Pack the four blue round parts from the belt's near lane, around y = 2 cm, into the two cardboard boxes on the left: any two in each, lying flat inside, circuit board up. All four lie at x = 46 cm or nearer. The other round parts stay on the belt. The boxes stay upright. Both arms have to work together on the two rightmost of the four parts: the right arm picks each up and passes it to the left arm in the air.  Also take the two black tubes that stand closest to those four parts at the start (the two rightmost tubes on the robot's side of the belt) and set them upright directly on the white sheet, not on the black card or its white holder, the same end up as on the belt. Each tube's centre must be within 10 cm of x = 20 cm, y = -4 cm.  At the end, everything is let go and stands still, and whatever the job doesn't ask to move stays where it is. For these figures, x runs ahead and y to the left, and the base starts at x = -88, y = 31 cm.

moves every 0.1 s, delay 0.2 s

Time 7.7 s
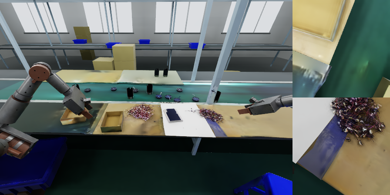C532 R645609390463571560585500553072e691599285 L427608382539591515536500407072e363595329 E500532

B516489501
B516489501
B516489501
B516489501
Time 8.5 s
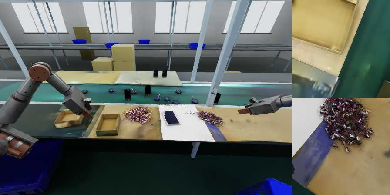C532 R640608389463571560585500552072e684598283 L421608383539591515535500406072e357594330 E500532

B516489501
B516489501
B515489501
B515489501
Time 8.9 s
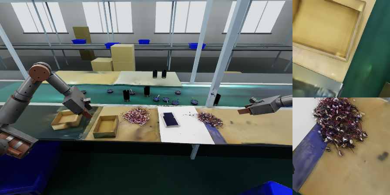C532 R642607388463571560585500553072e688598283 L424607381539591515536500407072e360594327 E500532

B516489502
B516489501
B516488501
B516488501
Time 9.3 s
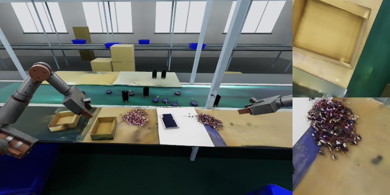C531 R638603387463571560585500552072e683594282 L420603380539591515535500407072e355590327 E500532

B516488501
B516489501
B516489501
B516489501
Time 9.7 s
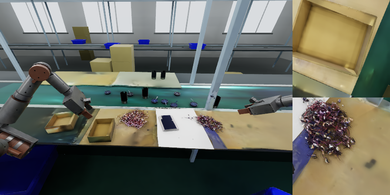C532 R640604388464571560585500552072e685595283 L421604383539591515535500406072e357591330 E500532

B516489501
B516488501
B516488501
B516488501
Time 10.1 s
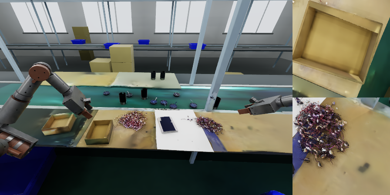C532 R639607387464571560585500552072e684598282 L421607382539591515535500406072e356593329 E500532

B516489501
B516489501
B516489501
B516489501
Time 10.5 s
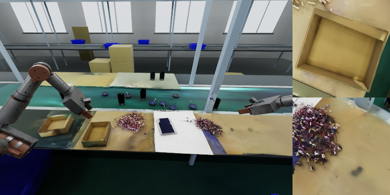C532 R642608388463571560585500553072e688599283 L424608381539591515536500407072e359594327 E500532

B516488502
B516488502
B516488501
B516489501
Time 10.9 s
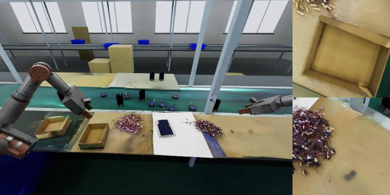C531 R636604387463571560585500553072e682595282 L417604378539591515536500407072e353591324 E500532

B516489501
B516489501
B516489501
B516488501
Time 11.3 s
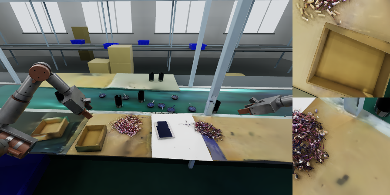C531 R640605390462571560584500554072e687596286 L422605380539591515537500407072e359591326 E500532

B516488501
B516488501
B516489501
B516489501
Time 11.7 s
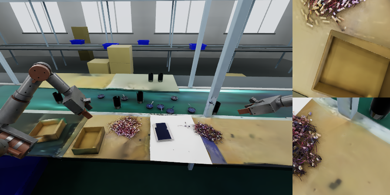C531 R639605387464571560585500552072e684596282 L421605382539591515535500406072e356592329 E500532

B516489501
B516489501
B516489501
B516489501
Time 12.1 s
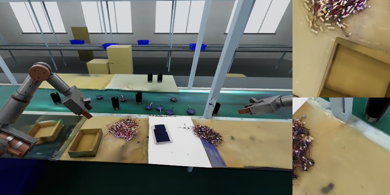C532 R642606386463571560585500552072e687597281 L424606379539591515535500406072e359593326 E500532

B516488501
B515488501
B516488501
B516489501
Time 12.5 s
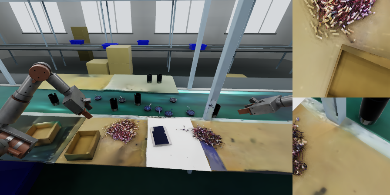C532 R639609384464571561586500552072e683600279 L421609379539591514535500406072e356596327 E500532

B516489501
B516489501
B516489501
B516489501
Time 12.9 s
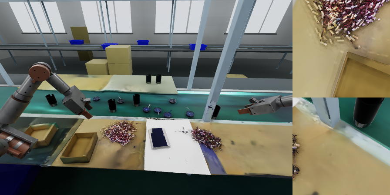C532 R641607389463571560585500553072e688598285 L423607380539591515536500407072e359594326 E500532

B516488501
B516488501
B516488501
B516489501
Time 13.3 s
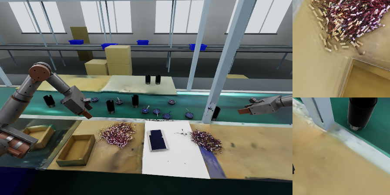C532 R641607390463571560585500553072e687598285 L422607382539591515536500407072e358594328 E500532

B516489501
B515489501
B515489501
B516489501
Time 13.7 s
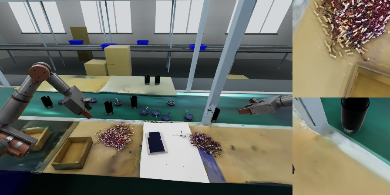C532 R641609390463571560585500553072e686599285 L422608383539591515536500407072e358595330 E500532

B516489501
B516488501
B516488501
B512491501
